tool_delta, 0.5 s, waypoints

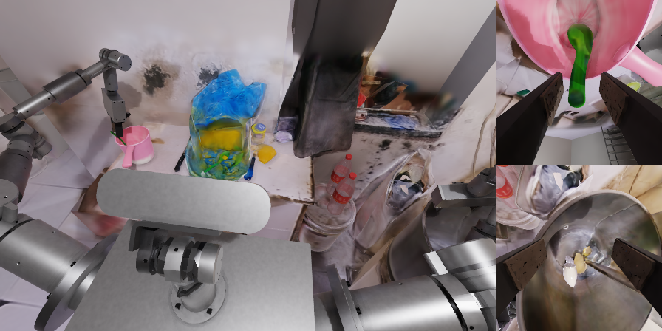R 666 613 404, 41 87 27, 91 -37 -19, 78. L -552 589 759, -19 96 -21, 62 -5 -78, 42. Camera 982, 0 72 69, 100 0 0

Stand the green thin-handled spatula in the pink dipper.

L491501470500501500501
